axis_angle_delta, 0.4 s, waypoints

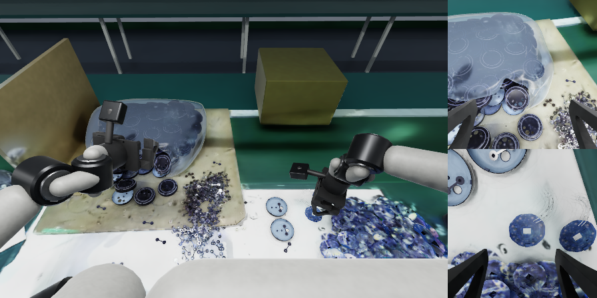R 385 -205 71, 2 8 -100, 89 -46 -2, 64. L 455 273 236, 85 -18 -50, -20 -98 0, 89. Base. Camera 65 59 622, 69 0 -72, 0 -100 0

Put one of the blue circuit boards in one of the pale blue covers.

right position: -0.2 -0.7 -3.8; rotation: -0.62 0.15 -0.77 3.6; gripper: 6.5
left position: 0.0 0.0 0.0; rotation: -0.49 -0.05 -0.87 0.1
